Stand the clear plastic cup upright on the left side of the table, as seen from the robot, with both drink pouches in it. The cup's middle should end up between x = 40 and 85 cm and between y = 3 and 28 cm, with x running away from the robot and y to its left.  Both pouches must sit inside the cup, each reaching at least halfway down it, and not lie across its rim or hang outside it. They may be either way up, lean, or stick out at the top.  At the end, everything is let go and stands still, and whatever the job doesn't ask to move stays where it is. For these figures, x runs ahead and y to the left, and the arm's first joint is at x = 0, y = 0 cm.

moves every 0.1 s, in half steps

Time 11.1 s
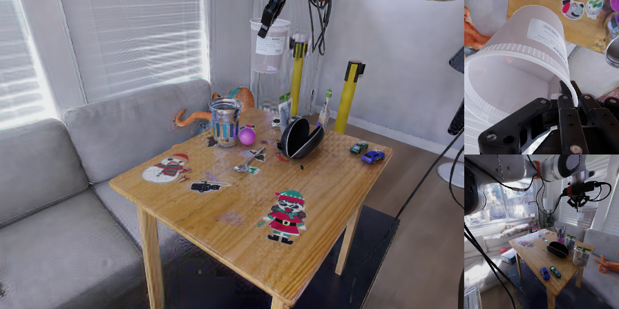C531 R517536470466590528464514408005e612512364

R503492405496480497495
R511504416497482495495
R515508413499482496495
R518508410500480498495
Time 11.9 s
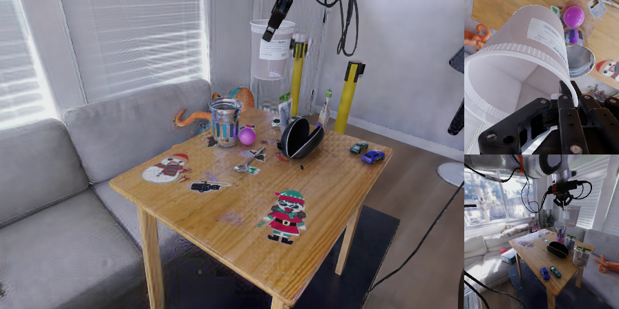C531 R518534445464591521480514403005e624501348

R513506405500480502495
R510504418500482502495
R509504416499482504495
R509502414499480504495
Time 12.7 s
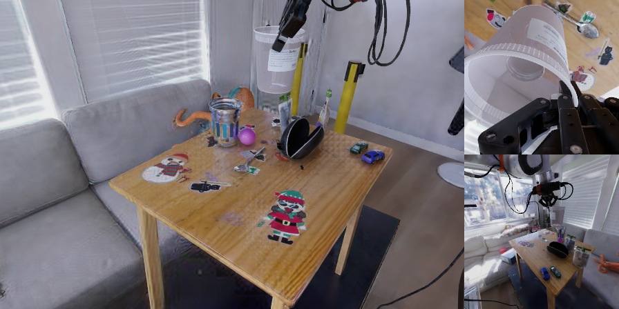C531 R521535420463592515496515401005e636496334

R504502407499478506495
R502500421497482505495
R504508421497482505495
R504516419497480505495
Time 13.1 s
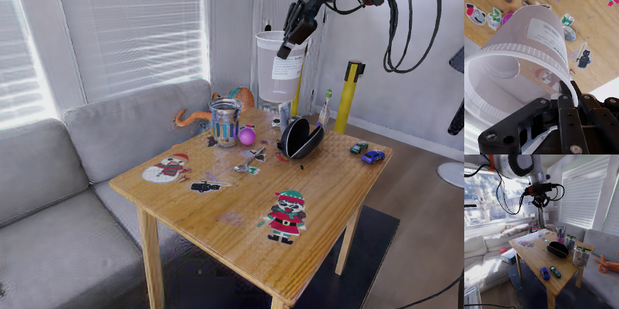C531 R522537407462592512504515401005e642495328

R503522413497478505495
R500518429496482507495
R500526429496482507495
R502534431498480508495
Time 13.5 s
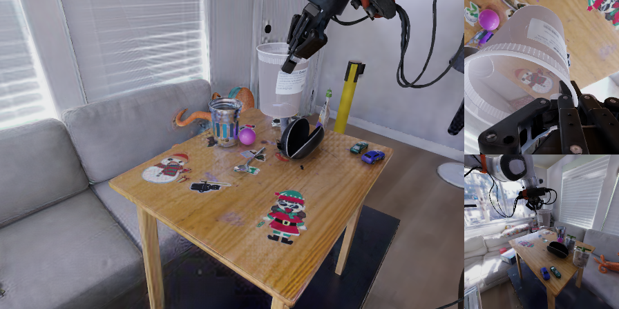C531 R523541396461592508512514402005e647494324

R501544425498478508495
R500536439497482505495
R500540441497482505495
R499546443496482507495
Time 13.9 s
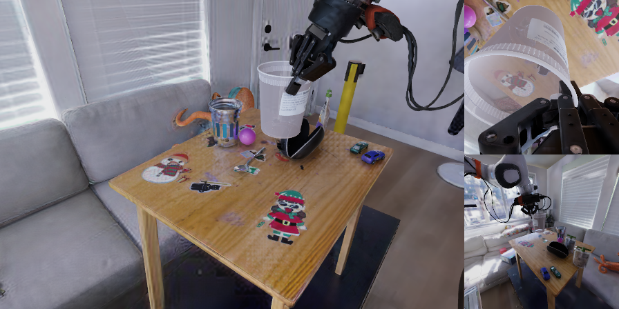C531 R524549387461592505521514403005e651495320

R496556438496480507495
R496546448496484507495
R496548450496482507495
R495550452498482508495
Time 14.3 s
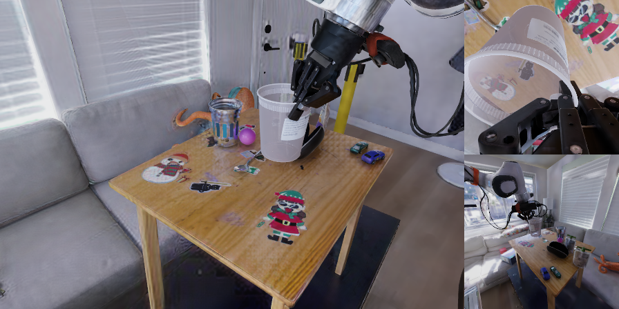C531 R524558380461592502528514405005e654495319

R496558448496480507495
R494546458496484507495
R492544470496488507495
R491538482498492508495
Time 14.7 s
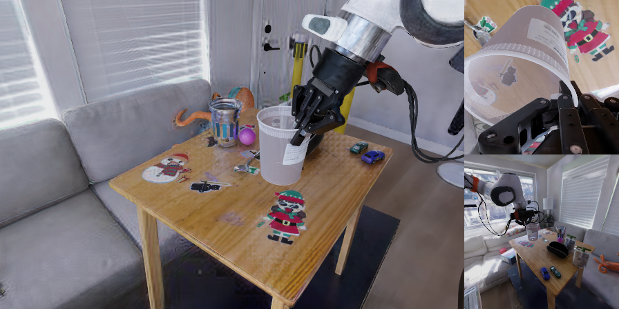C531 R525568373461592499535514407005e656495318

R490536488496496507495
R488530489496498507495
R485522491496498507495
R485516493497498505495
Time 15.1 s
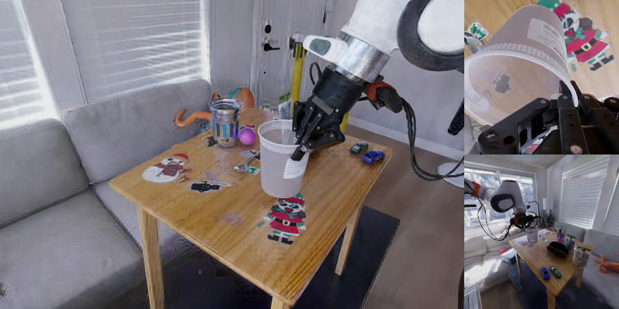C531 R526576372460592499536514408005e656495318

R483510494497498505495
R482506496496498507495
R480504498496498507495
R480502498496498507495
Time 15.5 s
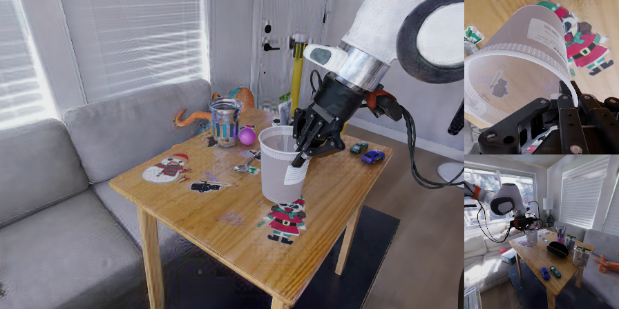C531 R527579371460592499536514408005e656495318

R480502500497498505495
R478498500497498505495
R478496500495498505495
R476494499495498505495
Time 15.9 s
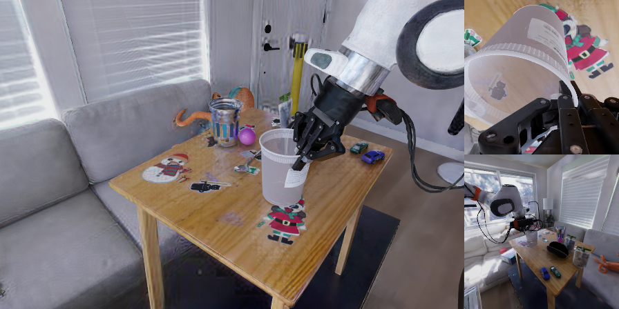C531 R527581371460592499536514408005e656495318

R475492501495498505495
R475490501497498505530
R475490501496498507530
R475490501496498507528
